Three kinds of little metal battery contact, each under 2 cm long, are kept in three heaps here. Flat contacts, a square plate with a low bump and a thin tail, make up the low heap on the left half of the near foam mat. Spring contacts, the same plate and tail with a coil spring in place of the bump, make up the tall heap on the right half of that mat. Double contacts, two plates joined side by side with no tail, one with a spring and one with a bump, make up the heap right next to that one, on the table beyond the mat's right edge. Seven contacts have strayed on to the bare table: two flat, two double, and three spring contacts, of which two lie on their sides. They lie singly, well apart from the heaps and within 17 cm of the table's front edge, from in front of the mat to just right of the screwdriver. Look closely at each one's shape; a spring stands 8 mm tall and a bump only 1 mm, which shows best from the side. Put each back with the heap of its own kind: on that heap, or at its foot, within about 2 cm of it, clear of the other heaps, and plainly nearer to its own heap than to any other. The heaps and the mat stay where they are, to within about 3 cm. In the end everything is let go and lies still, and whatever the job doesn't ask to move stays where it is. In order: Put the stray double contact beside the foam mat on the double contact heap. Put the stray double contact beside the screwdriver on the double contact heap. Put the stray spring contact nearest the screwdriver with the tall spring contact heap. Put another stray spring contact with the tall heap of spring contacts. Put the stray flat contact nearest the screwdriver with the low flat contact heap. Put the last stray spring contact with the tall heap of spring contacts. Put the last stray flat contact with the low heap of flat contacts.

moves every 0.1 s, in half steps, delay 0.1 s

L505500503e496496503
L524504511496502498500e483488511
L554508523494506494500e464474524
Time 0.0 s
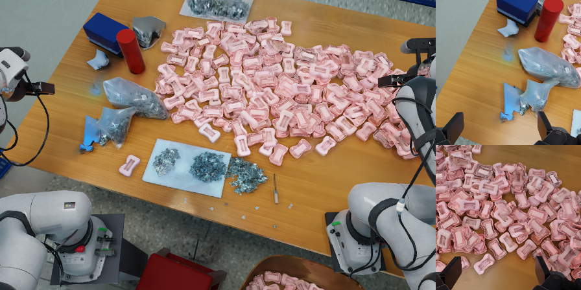C564 R629708401498588547600500504090e616665251 L364709393500588547600498504090e382665244

L592514536489508492500e442456544
L633520548485512490500e424438568
L673522555480514487500e413422596
L705528555477516488500e414412624
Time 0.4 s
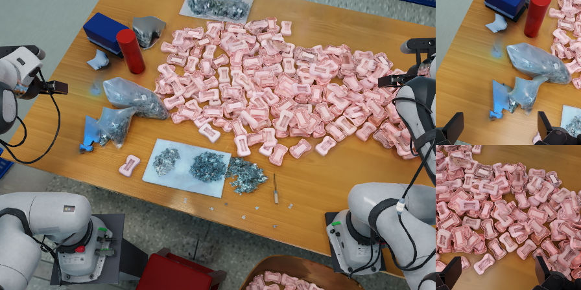C564 R629708401498588547600500504090e616665251 L376712396505590543600495500090e375661249

L736536544474518490500e426406649
L762546525470518493500e446406669
L782556497468520496500e474410682
L706540494477514496500e495436639
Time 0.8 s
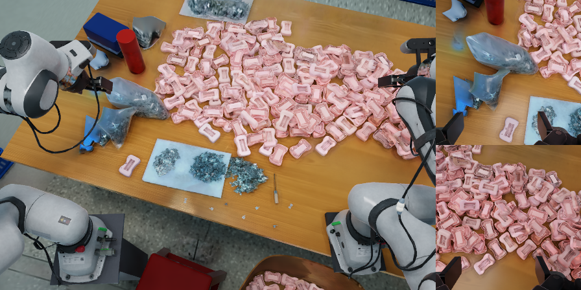C564 R629708401498588547600500504090e616665251 L409719400512595530599490491090e364650265

L710548471477514501500e517444637
L719556442476512503500e536452634
L749568399475514504500e555458637
L696550416482512504500e550470605
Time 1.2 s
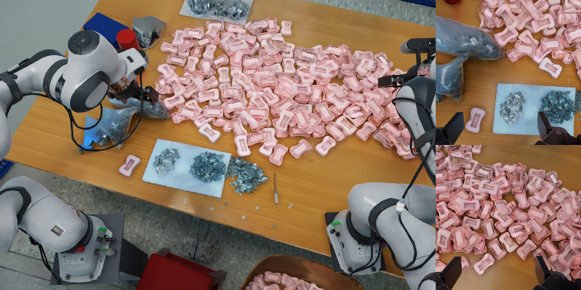C564 R629708401498588547600500504090e616665251 L441728393512598517598490484090e364642285

L694560394483512507500e569476599
L684566375484512509500e585482590
L686574342483512511500e597488580
L680580320484514512500e608494570
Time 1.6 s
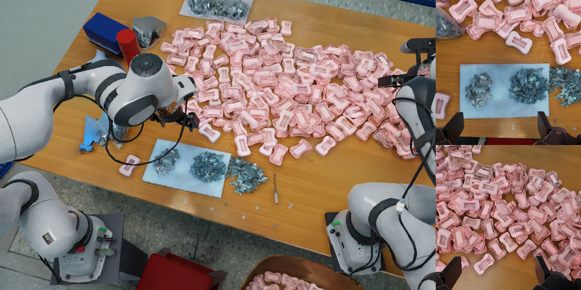C564 R629708401498588547600500504090e616665251 L469738375508599508597494477090e372638300

L659578322486512513500e610500553
L624570344490510510500e600504538
L591554379492506510500e582506524
L559532421494502506500e556506515
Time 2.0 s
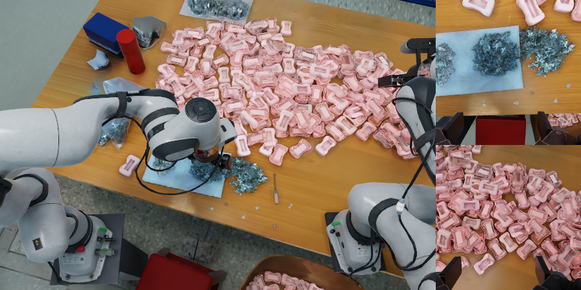C564 R629708401498588547600500504090e616665251 L491751348501600502595500469090e386637307

L535512460e530504507
L520498488
L510490499
L507488499497496496500
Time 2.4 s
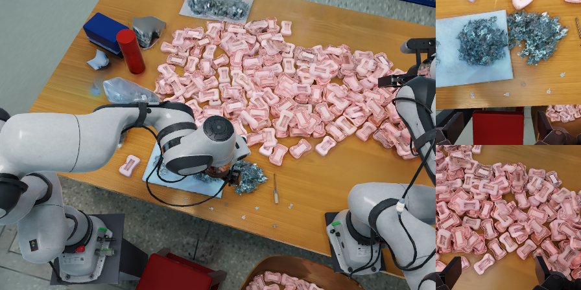C564 R629708401498588547600500504090e616665251 L496755340498600501594502467090e392638309

L505490498
L506490497
L505492496
L503494495
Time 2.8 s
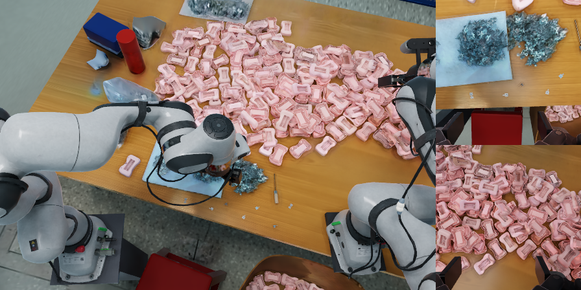C564 R629708401498588547600500504090e616665251 L497754341499600501595501468090e392638309

L500496496
L499496497
L499496497
hold
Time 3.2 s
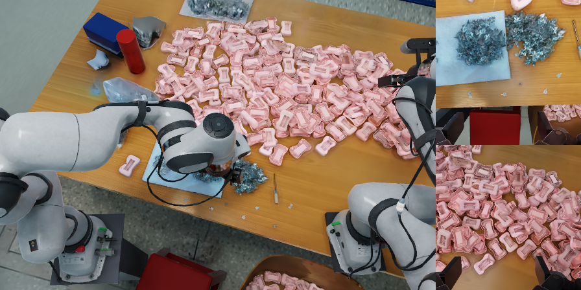C564 R629708401498588547600500504090e616665251 L497754340500600500595500469090e392638309

hold
hold
hold
L496500500
